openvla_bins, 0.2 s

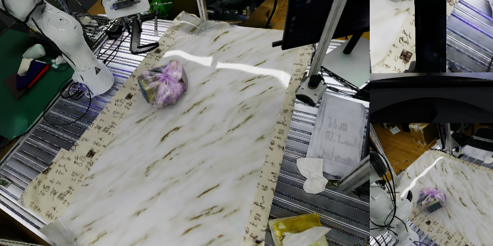R -238 -447 1098, 19 74 65, -98 14 13, 46. Camera 772, -20 -52 -83

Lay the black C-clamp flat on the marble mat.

136 136 117 131 133 136 10
